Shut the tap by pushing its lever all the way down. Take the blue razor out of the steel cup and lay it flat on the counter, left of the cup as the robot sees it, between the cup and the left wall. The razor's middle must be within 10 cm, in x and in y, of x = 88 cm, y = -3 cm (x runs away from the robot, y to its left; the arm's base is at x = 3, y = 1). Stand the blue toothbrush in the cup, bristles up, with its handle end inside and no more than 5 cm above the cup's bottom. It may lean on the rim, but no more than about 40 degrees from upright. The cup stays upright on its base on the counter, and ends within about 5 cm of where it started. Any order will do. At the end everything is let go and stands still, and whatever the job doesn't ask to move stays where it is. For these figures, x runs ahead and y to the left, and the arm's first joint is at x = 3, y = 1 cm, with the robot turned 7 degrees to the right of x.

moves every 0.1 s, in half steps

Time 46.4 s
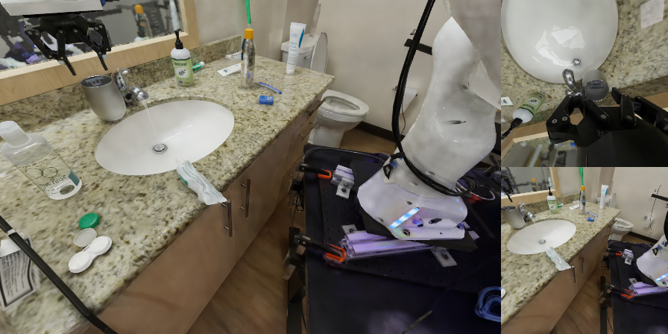C546 R400554380492599514416501447060e517477329

R495526503501494504500
R495522503501494504500
R497522502501492502500
R497522502501492502500
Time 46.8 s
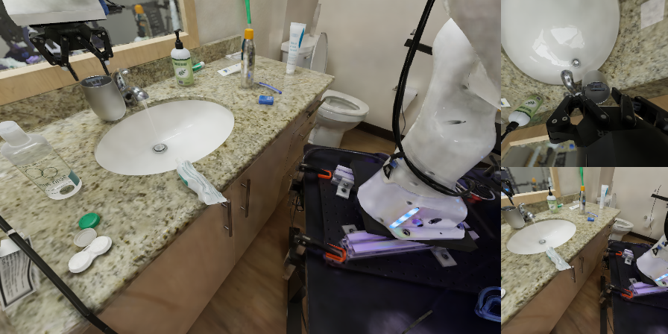C546 R400557380492599514416501446060e517477329

R496522501501492502500
R497518502499492503500
R497512502501492504500
R498506504501494504500
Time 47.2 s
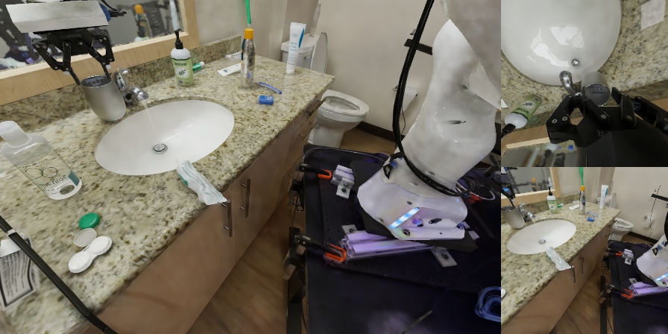C546 R399559380491599514416501446060e516478329

R498504504499494503500
R499502503501494502500
R498502501501494502500
R500502500499494503460
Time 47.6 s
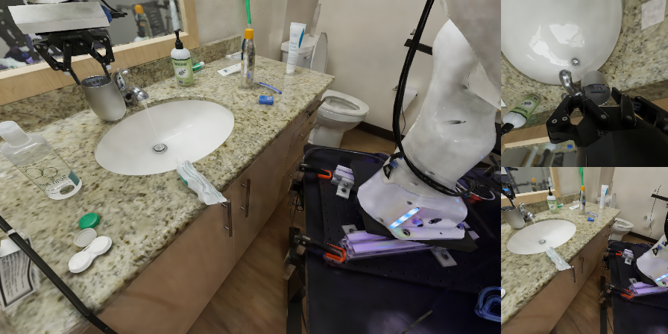C546 R399559380491598515417500444059e516478329

R502500499498496501460
R503498498498498501460
R502496496498500501460
R502496496498500501461
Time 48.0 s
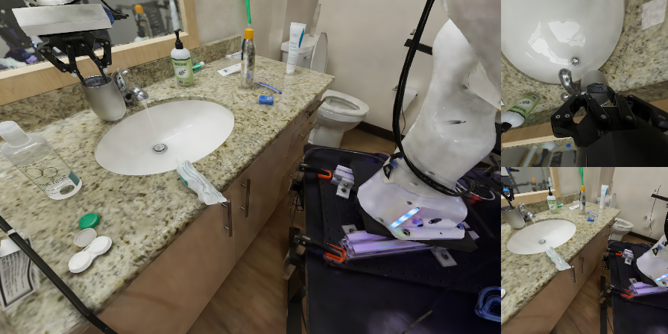C546 R399560381490598515418500443040e517478329

R502496496498500501461
R501496494498500501461
R501498494
R501498497
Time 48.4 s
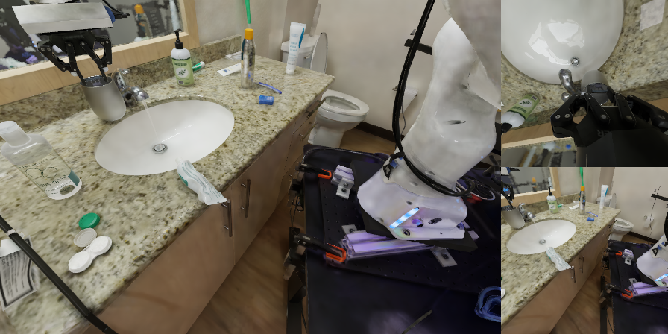C546 R399559381489598514418499443040e517477329

R501500497
hold
hold
hold
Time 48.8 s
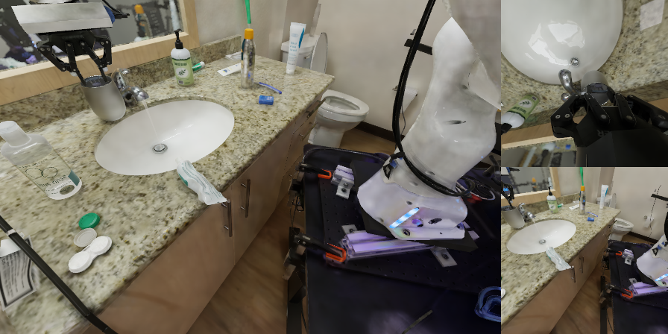C546 R399559380489598514418499443040e517477329

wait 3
R494478499
R489454498
R482416495500496500490
R478388493500494500490
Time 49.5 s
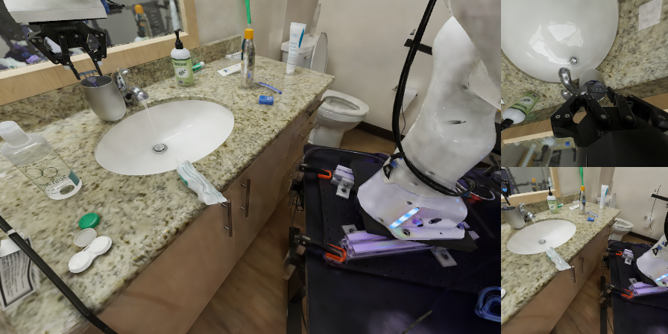C546 R398553379488598514418498442040e518476329

R475368495497484502490
R476362499496476505490
R475376495495466511490
R476392485493458514490
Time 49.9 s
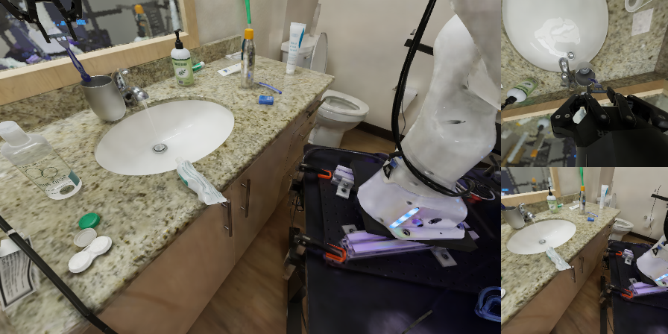C546 R394533377482598511427494432040e519474330

R477440458493446519490
R476480434493438522490
R476520420496434527490
R483546413500432529490
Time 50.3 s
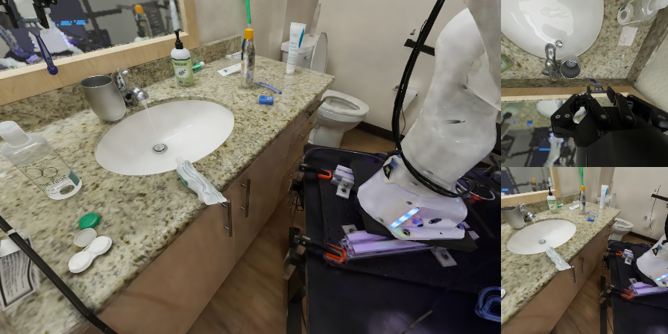C546 R388528367467595500453484413040e523468330

R490560416502432532490
R496564418505434533490
R502564427507436536490
R503564433511436538490
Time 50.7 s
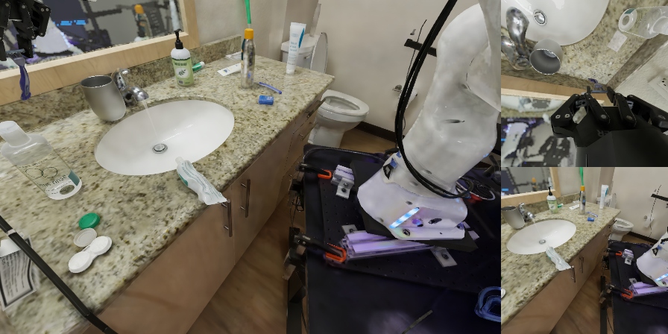C546 R384537355454588490484480403040e527463329

R503568440515438541490
R501572447517440544490
R499574455520446544490
R497574466522450543490
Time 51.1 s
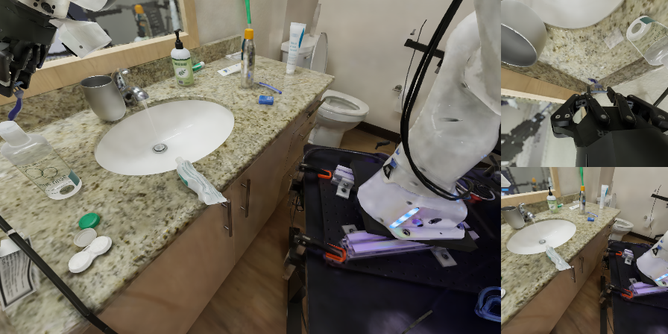C546 R384550343439576478523490403040e529463333

R491578479517464532490
R486584490511476524490
R482570502506488516490
R478556507502496511490
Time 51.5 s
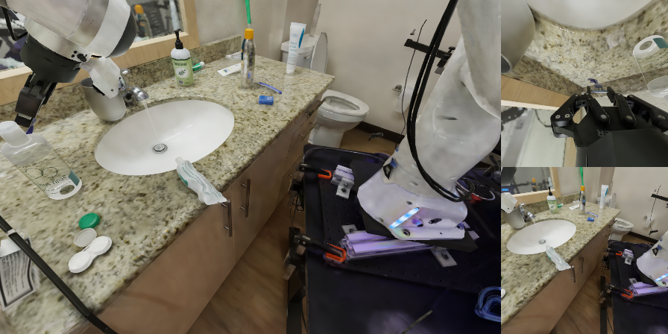C546 R385563338435571474537499407040e527467339

R477530513500500507490
R478508514
R478494517496502505490
R476490518496502505490
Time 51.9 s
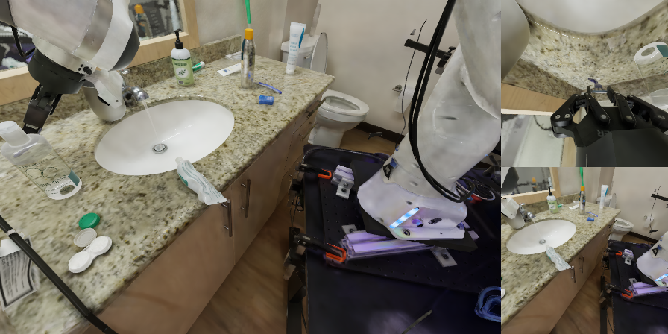C546 R385566338435571474537500407040e526469341

R477490520496502505490
R477490520496502505490
R479492516
R483498511
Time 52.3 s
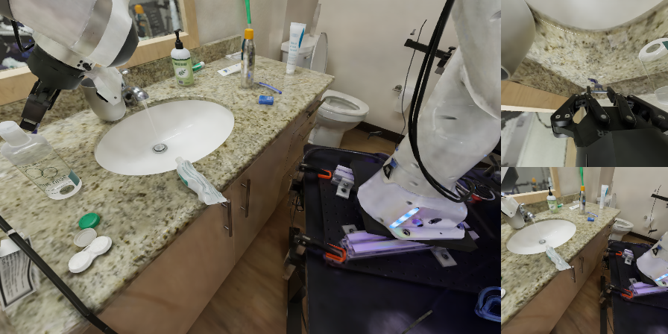C546 R384565340433570474536500407040e525469342

R488504503
R493504497
R498502494
R501500494
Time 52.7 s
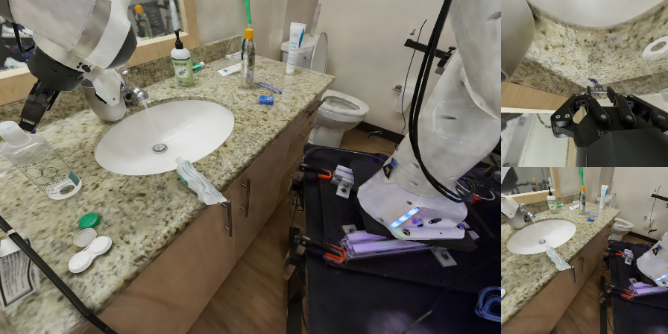C546 R382565340433569473536499407040e525471343

R502498496
R503498498
R504498499
R504498499
R504498499
R504498499
R504498499
R504498499
R504498499
R504516499
R504532499
R510550501
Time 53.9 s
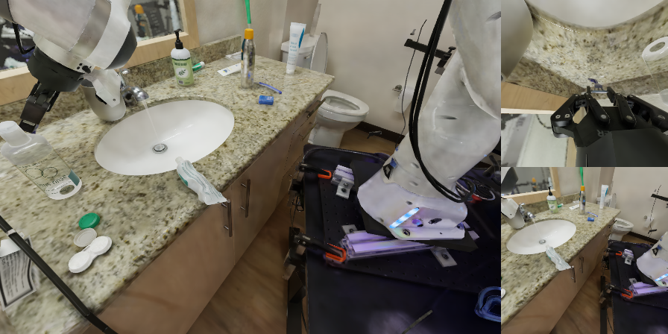C546 R383566340433569473537499407040e524472343

R514564503
R516570506
R517570511
R516570509
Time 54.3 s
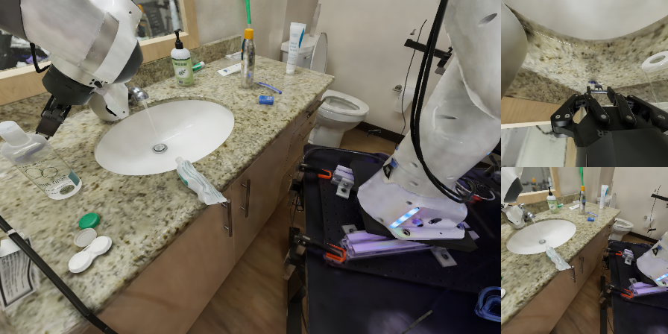C546 R385574340433569472538499407040e523475346

R517574508
R513576506
R512576504
R507558503
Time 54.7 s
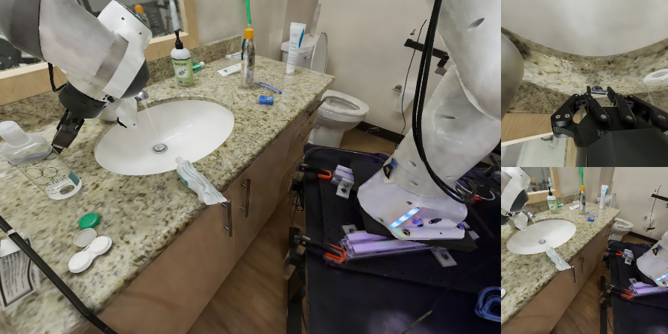C546 R387582340434570472538499407040e522479349

R504538502
R499524503
R499518503
R499518503503504501517
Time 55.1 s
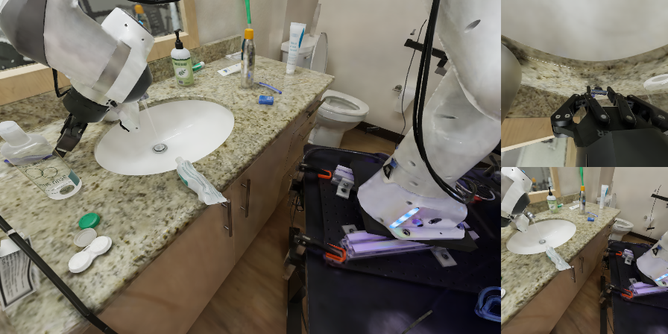C546 R387584340434569472538499407040e522480350

R499518503503504501517
R499518503500502500517
R499514503500502500511
R496502505
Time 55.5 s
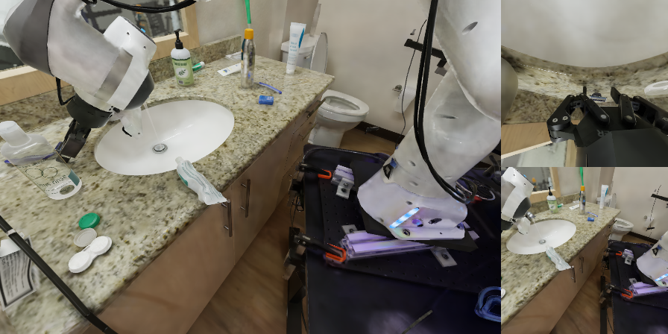C546 R388587340434570473537499407057e521482351

R494492506
R493492504
R494492502
R496494501
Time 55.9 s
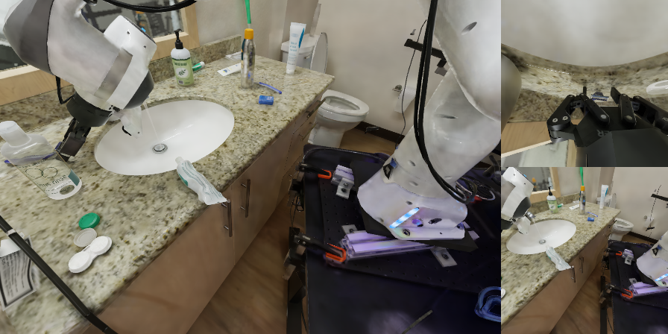C546 R387587341433570474536499407057e521482351

R497496499
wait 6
R514478500
R528454503
R558416515
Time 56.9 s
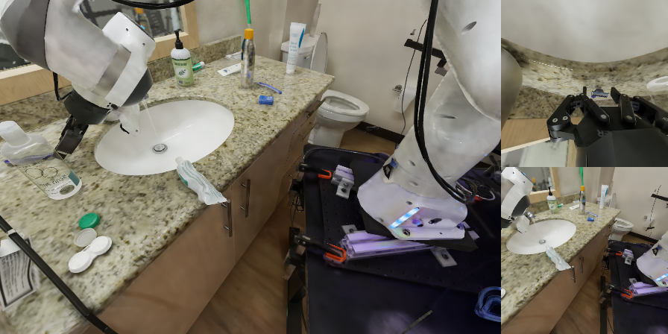C546 R386585341432569473536499407057e522482351

R590384524499502496500
R630374541498506487500
R661376551496512479500
R686396564492520469500
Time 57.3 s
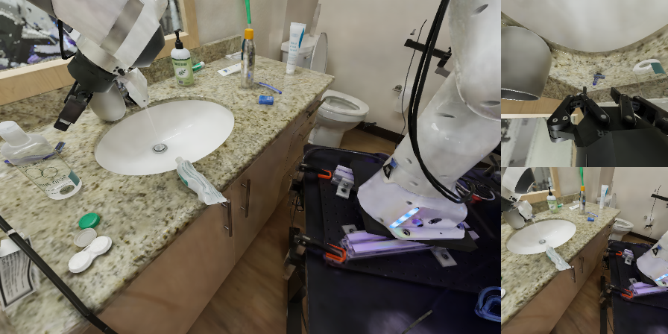C546 R397566348433569474534498406057e534465351

R701414575489528462500
R708432585490534459480
R708442590490538459480
R708454593490540459482
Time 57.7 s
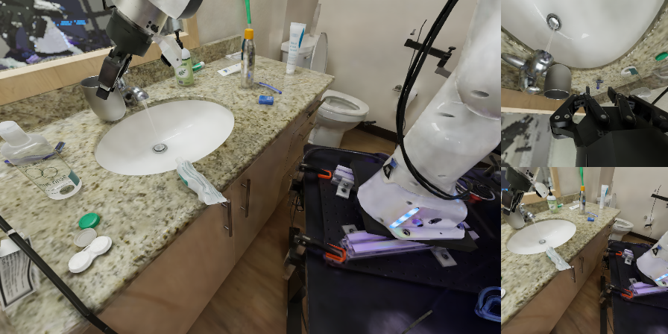C546 R417557360440577478523490403044e548450342

R705462592491540461492
R702472594492542462500
R696476596491542465500
R690484595492542467500
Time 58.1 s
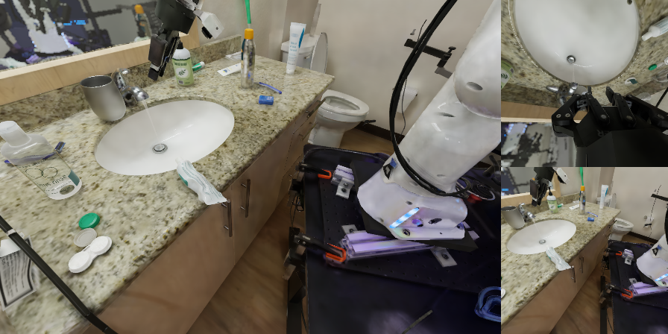C546 R445552378452587485501484401036e563441334

R686488595492544467500
R681494596493544468500
R677498596495546470500
R672504597496546472500
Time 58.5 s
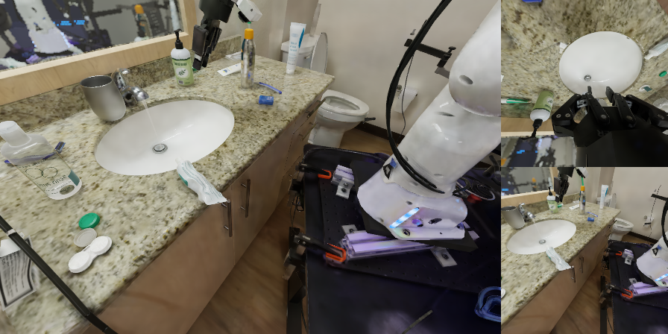C546 R469552395464593492479483404036e570438331

R668508598498546472500
R662514596498546472500
R658518597500546474500
R653526600501546476500
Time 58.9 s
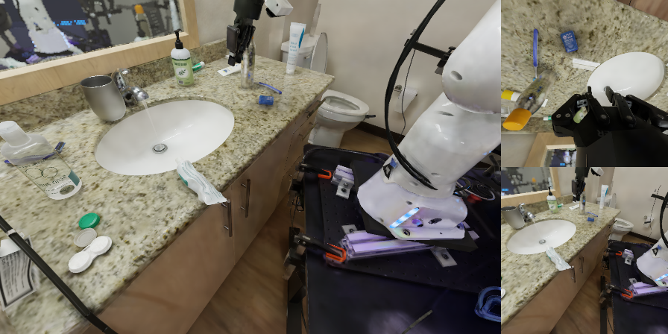C546 R489554411474597498461488409036e574438332

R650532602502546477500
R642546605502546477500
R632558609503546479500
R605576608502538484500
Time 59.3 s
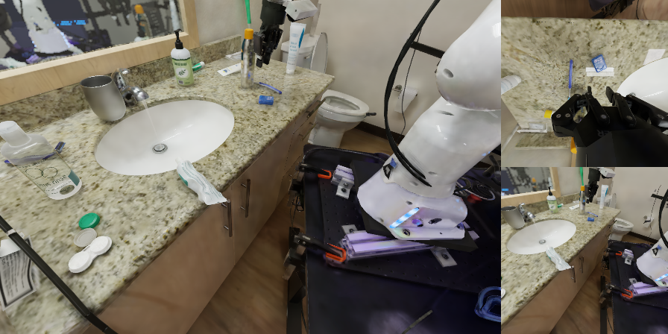C546 R514561429488599505441496420036e575439338

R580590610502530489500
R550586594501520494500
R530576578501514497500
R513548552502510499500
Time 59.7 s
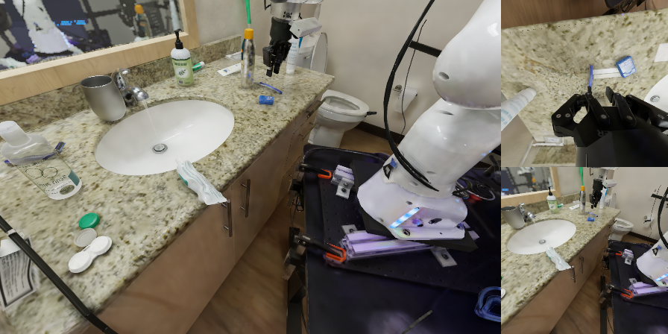C546 R523573441492599506434499425036e572443349

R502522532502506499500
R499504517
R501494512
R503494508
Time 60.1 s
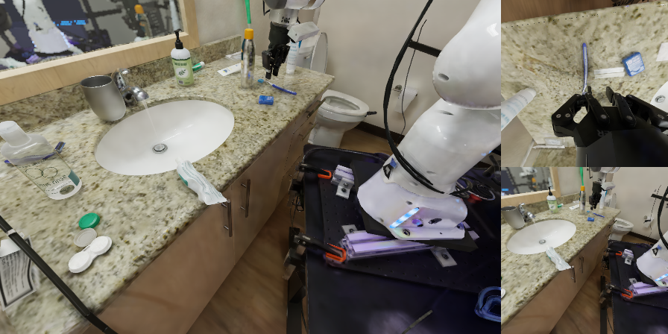C546 R522576444492599506434499425036e570445352

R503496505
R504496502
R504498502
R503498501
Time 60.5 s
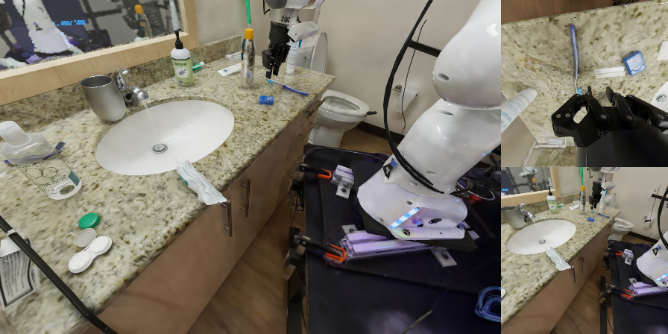C546 R523575444492599507433500426036e570445352

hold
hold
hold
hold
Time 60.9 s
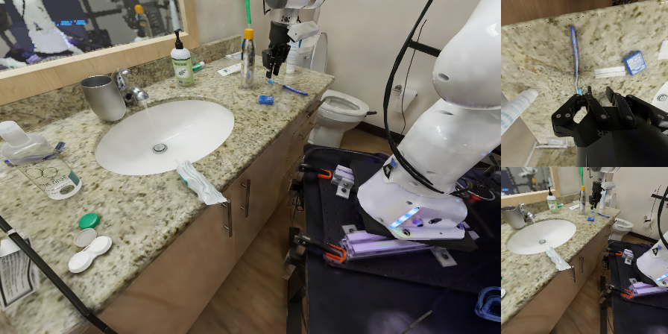C546 R523575444492599507432500427036e570445352

R511502505494500494500
R519506511488498489500
R534514523477498479500
R543522532468498473500
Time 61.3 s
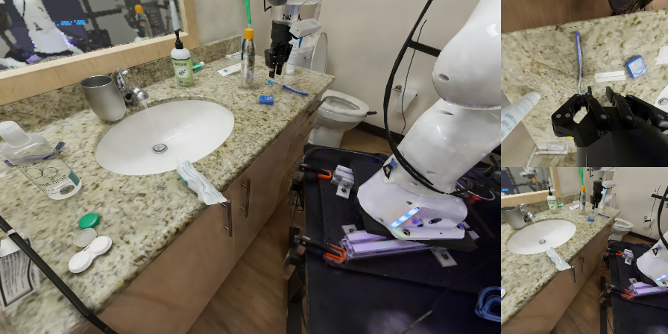C546 R527575445498600501433499426036e570446354

R543526539465496468500
R538530542461496466500
R527530537460496464500
R519528536460496464500
